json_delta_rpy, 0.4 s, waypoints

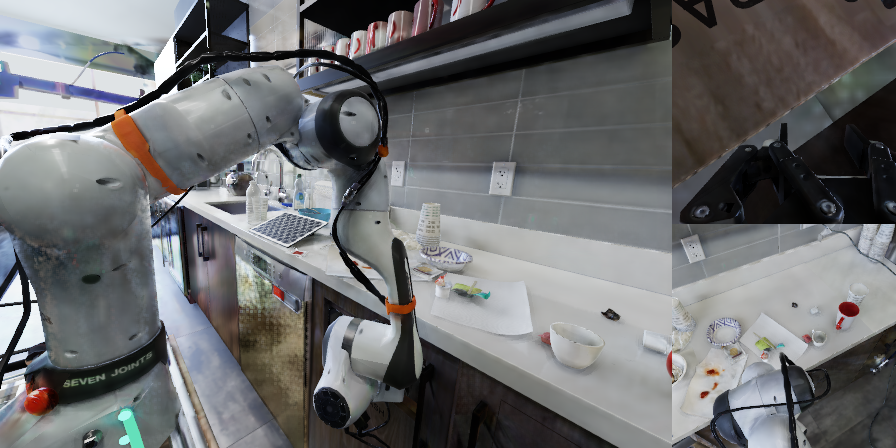R 564 -12 -220, 88 35 -32, -12 81 57, 55. Camera 17 -424 289, 63 75 -21, 77 -64 3

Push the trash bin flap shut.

{"arm": {"position": {"x": -61.6, "y": -16.2, "z": 14.8}, "rotation": {"roll": -2.0, "pitch": 5.2, "yaw": 0.6}, "grip": 0.64}}
